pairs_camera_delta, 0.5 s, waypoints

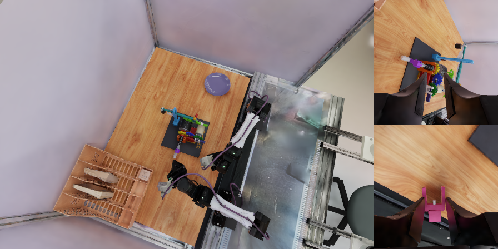R 175 222 1312, -42 35 84, -28 -93 25, 39. L -64 205 1117, -66 -42 62, -7 -78 -62, 27. Camera 1349, 0 -30 -95

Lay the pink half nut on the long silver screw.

R: position x=-5 y=-2 z=-27 rotation rx=-2.3 ry=-1.5 rz=+0.4 grip=-39 | L: position x=+0 y=+0 z=+0 grip=-1
